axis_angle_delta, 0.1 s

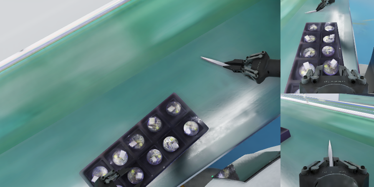R 350 -282 10, 68 51 -53, 60 -80 0, 9. L 223 124 37, 10 -74 -67, -99 -13 0, 42. Camera 136 163 967, 28 -18 -94, -54 -84 0

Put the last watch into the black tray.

right position: 0.1 0.0 0.0; rotation: -0.29 -0.78 -0.56 0.1; gripper: 0.0
left position: 0.1 0.1 -0.5; rotation: 0.29 -0.68 0.67 0.2; gripper: 3.0
